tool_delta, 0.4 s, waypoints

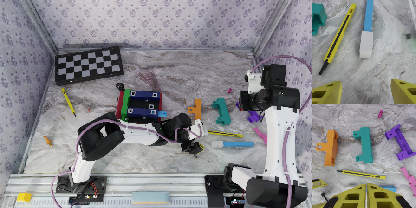R 328 697 414, -2 88 47, 100 2 0, 0. L 188 893 337, 81 59 3, 12 -11 -99, 52. Camera 953, 0 86 50, 100 0 0

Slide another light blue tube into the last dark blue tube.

R496502499499499501500 L518504539496511518501
